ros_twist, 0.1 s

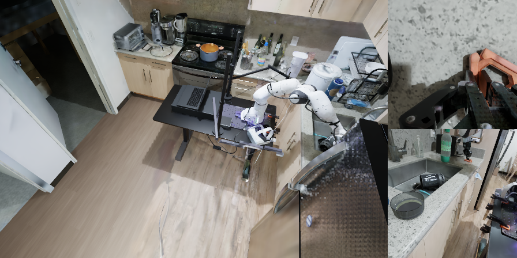R 522 -506 16, -21 -22 -95, -73 68 1, 13. Camera -202 -1420 1326, -19 61 -77, 95 30 0

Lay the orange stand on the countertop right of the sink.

twist: {linear: {x: 0.000, y: 0.000, z: 0.000}, angular: {x: 0.00, y: 0.00, z: 0.00}}
gripper: {position: 0.000}
